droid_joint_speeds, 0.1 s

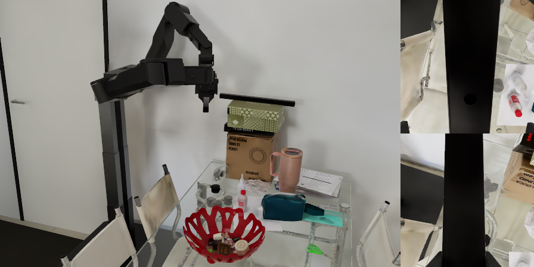R joints -111 25 108 -83 -103 54 46, 411 -2 483, -18 53 -82, 95 31 -1, 25. L joints -28 -174 18 103 -50 36 42, 373 111 492, 0 -1 -100, 95 31 0, 74. Camera 975 -1678 961, -31 89 -34, 94 33 0

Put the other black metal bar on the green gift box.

[0.00, 0.00, -0.01, -0.01, 0.01, -0.01, 0.00, 1.00, 0.00, 0.00, 0.00, 0.00, 0.00, 0.00, 0.00, 0.25]
